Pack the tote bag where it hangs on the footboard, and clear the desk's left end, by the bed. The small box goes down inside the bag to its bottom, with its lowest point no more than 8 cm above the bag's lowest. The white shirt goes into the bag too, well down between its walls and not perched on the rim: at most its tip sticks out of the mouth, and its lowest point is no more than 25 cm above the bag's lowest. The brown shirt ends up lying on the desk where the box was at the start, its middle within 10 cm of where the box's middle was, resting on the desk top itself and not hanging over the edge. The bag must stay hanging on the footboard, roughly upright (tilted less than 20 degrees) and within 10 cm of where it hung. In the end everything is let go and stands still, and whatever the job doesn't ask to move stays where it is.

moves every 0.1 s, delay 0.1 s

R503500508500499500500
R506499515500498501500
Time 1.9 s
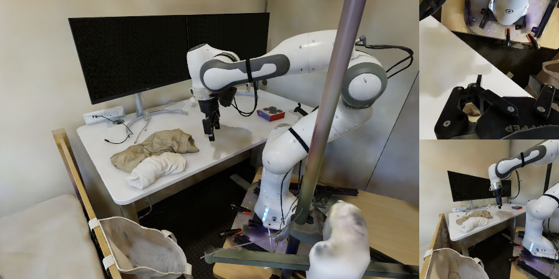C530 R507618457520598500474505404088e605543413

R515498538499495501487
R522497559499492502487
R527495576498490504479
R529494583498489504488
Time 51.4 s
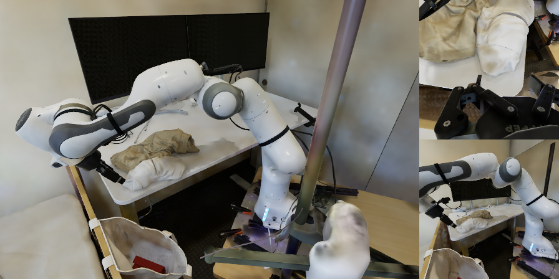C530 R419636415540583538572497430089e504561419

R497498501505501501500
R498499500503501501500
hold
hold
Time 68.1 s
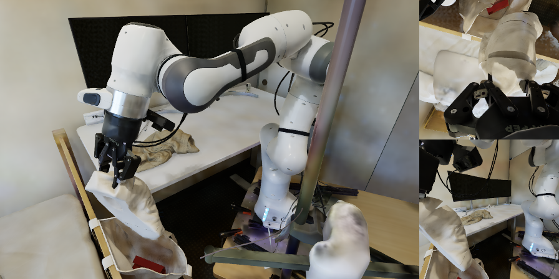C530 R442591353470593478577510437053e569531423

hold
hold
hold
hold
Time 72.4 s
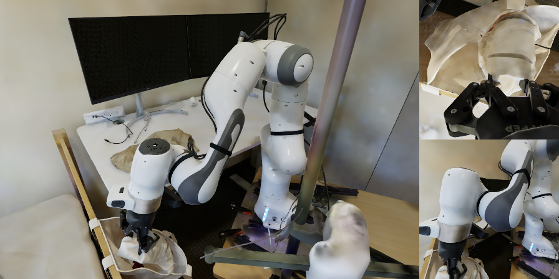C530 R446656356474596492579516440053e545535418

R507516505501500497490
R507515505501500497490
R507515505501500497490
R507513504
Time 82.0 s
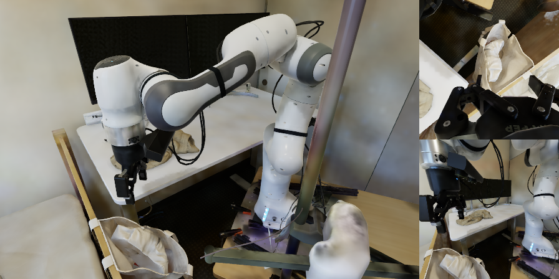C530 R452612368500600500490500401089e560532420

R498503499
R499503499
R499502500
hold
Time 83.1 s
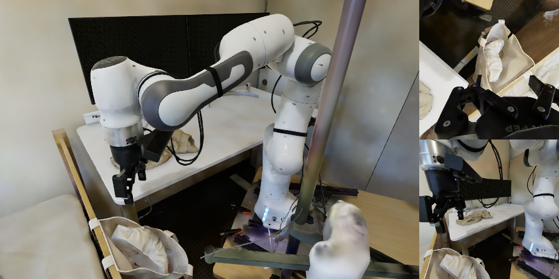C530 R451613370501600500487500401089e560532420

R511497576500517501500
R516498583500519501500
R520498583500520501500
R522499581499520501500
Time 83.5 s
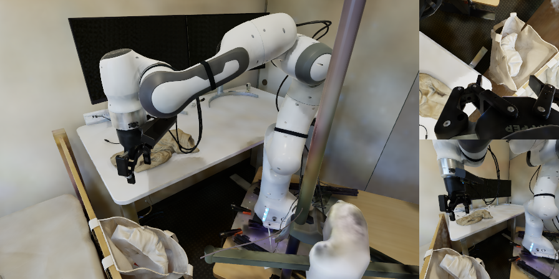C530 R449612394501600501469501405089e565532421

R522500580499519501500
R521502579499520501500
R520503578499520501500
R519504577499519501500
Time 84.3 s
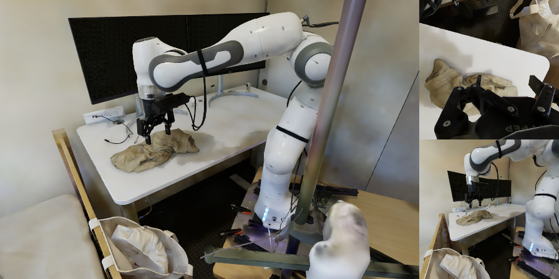C530 R454612443502600498433500426089e571531423

R514510579502520501500
R511511579502520501500
R507512577502519501500
R505512575502518501500
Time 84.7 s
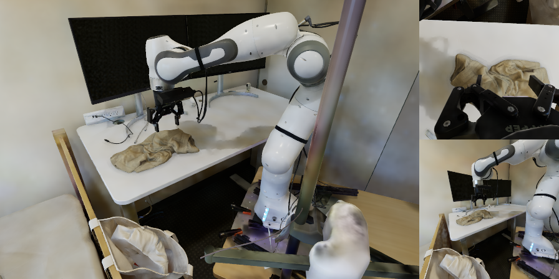C530 R458613466501600498419500441089e569531425

R502509565502515501500
R500507557502513501500
R498505541502509501500
R497504530502507501500
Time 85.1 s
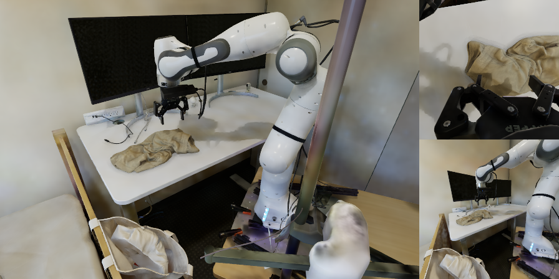C530 R460616484501600498411500454089e565531428

R496503518502504501500
R496502511
R497501507
R498501506
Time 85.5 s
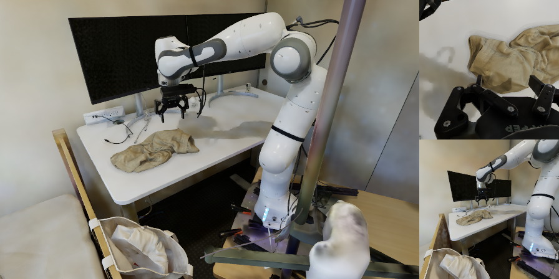C530 R459616487501600499410500457089e563531430

R499501505
R499501503
hold
hold
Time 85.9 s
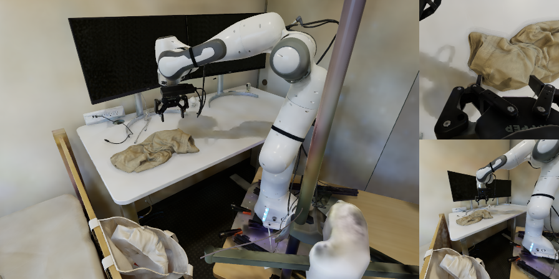C530 R459616489500600500410500457089e563531430

R500501498
hold
hold
hold
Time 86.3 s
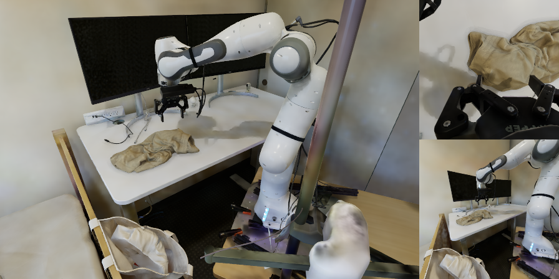C530 R458616488500600500410500457089e563531430

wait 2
R494512505500497500500
R486524511500495500500
R487525511499494500500
R488532510499494499500
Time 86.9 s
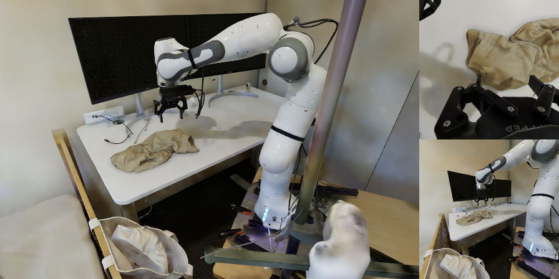C530 R456620490499600501410500456089e560531432

R491533508499494499500
R493527506499495500500
R496525504500496500500
R499522502500496500500
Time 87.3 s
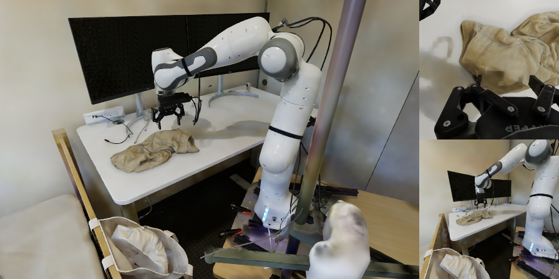C530 R453629492500600500411500454089e555532435

R501519500500497500500
R502515500500497500500
R503513500
R503511500
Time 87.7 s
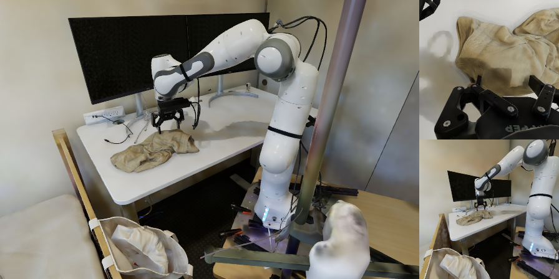C530 R453634492501600500412501453089e553532436

R503511500
R502511500
R502513500
R502512499
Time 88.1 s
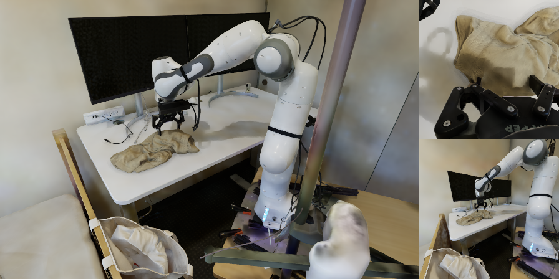C530 R453635492500600501412501453089e553532436

R502512499
R502512499
R502512499
R502512499
R502512499
R502512499
R502512499
R502511499
R506512501
R510512504
R523513512
R535514518
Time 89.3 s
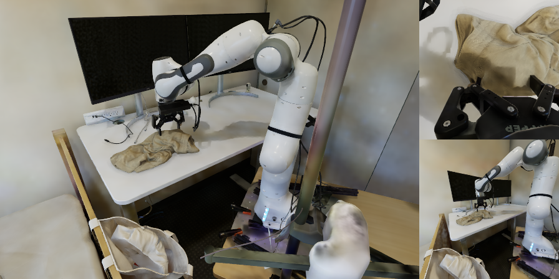C530 R453636493500600501412501453089e554532436

R552514527
R566514533
R574514535
R577513535
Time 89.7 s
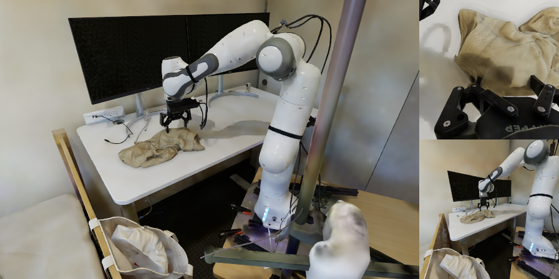C530 R465637504499600501412500453089e558532436

R576512533499498499500
R575512531499497499500
R574511530499497499500
R573511530499497499500
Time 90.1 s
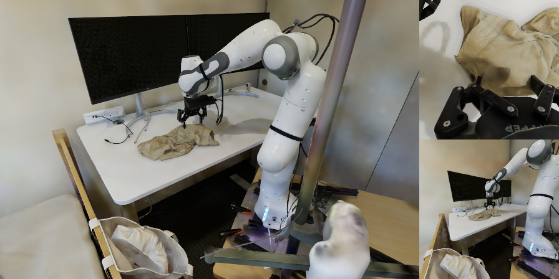C530 R484638516499600501412500453089e564531435

R572510531499497499500
R571510531499497499500
R570509531499496499500
R569509531499495499500
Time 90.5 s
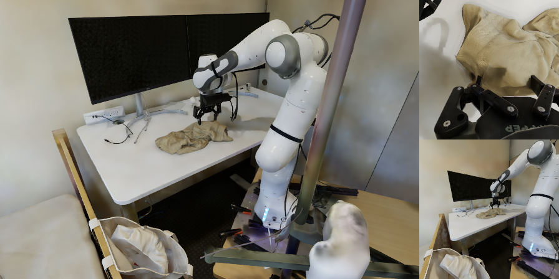C530 R502638528499600500412500453089e567531435

R568508532499495499500
R568507532499494499500
R568507534499494499500
R567507536500494498500
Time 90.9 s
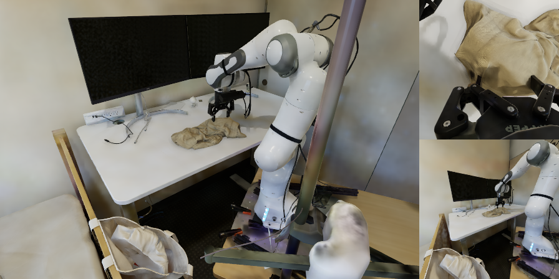C530 R520639538498600500413499450089e569531436

R567507539500494498500
R566507541499494498500
R565506542499494498500
R565507543499494498500
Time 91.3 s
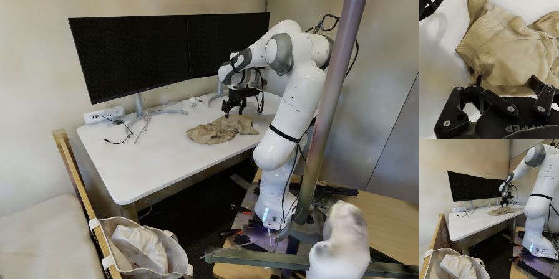C530 R539639549499600501415500447089e569532439

R563507543498495499500
R563508543498495499500
R563508543498495499500
R564508542497495499500
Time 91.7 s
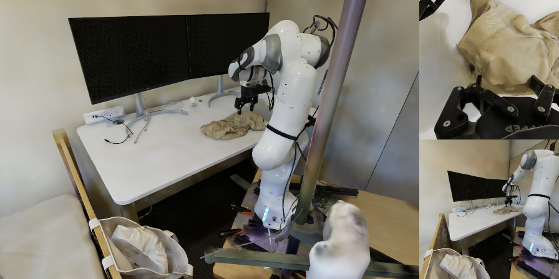C530 R556638561499600503417501444089e566533447

R564508542497494499500
R564508542496494499500
R564508542497494499500
R564509543497495500500
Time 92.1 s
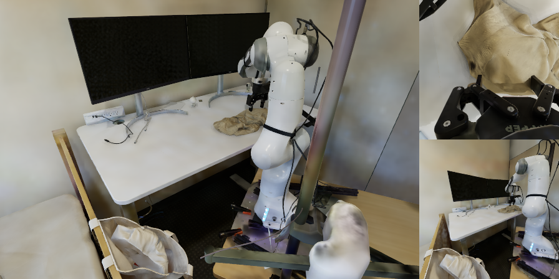C530 R574638573500600503419502441089e562536457

R563509543497495500500
R564509544497494500500
R562509543497494500500
R559509543497494501500
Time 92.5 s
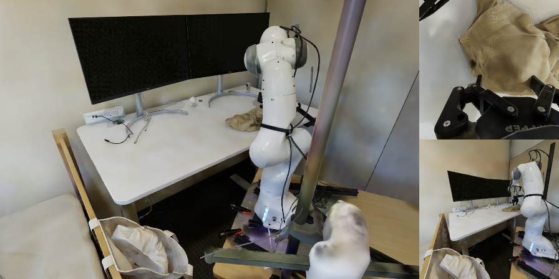C530 R592638584501600502421502439089e560542470

R550510538497495501500
R542510535497495502500
R529510527498495502500
R520510522498496503500
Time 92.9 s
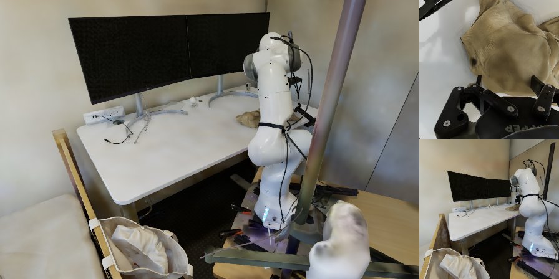C530 R605638593503600501422503437089e561549481

R511510515499497503500
R506510510499497504500
R503500507499497504500
R501490505499498504500
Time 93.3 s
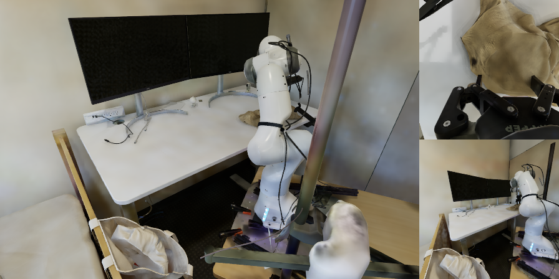C530 R608638596504600500423503436089e562552485

R501471505500498504500
R500452504500498504500
R500441503500498504500
R500436500499498504500
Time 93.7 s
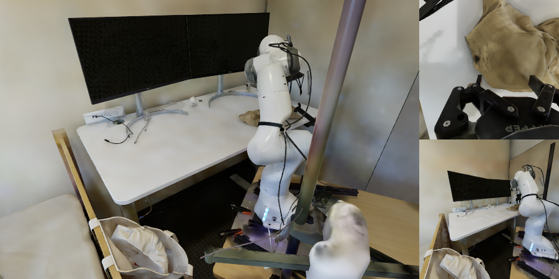C530 R608629598503600500424502436089e563553485

R501445497499499503500
R502457496
R502475497
R502488497
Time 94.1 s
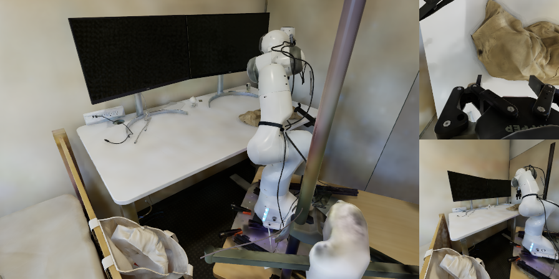C530 R608614598502600501424502435089e565552484

R502496497
R502499497
R502499497
R502499499
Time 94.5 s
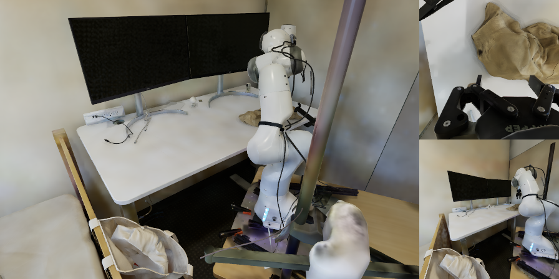C530 R608613597501600500424501435089e566552484

hold
hold
R499500502
R498501501
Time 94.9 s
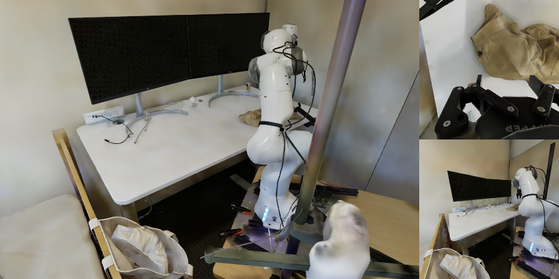C530 R609613597500600499424500435089e567552485

hold
hold
hold
hold
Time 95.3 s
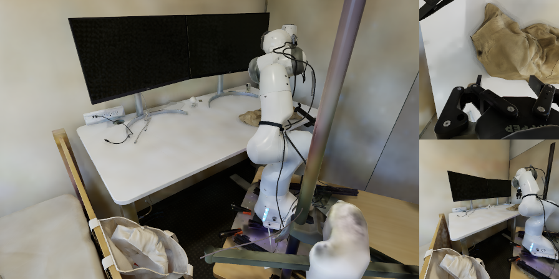C530 R608613597500600499424500435089e567553485

hold
hold
hold
hold
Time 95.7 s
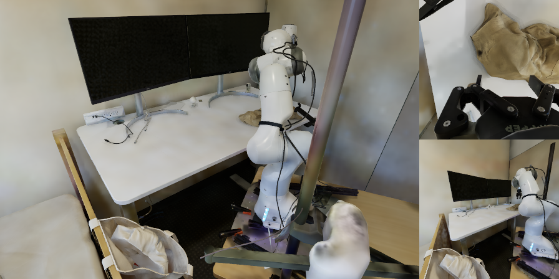C530 R608613597500600499424500435089e567553485

hold
hold
hold
hold
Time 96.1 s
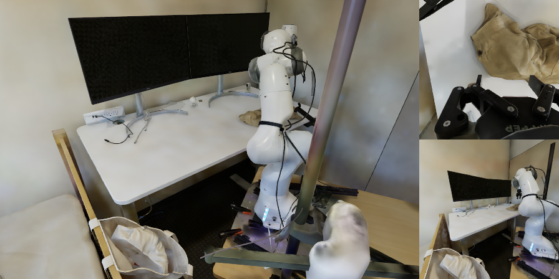C530 R608613597500600499424500435089e567553485

hold
hold
hold
hold
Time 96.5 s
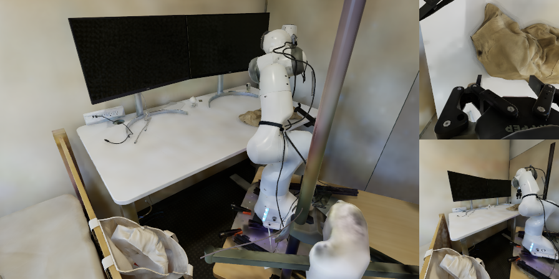C530 R608613597500600499424500435089e567553485

done
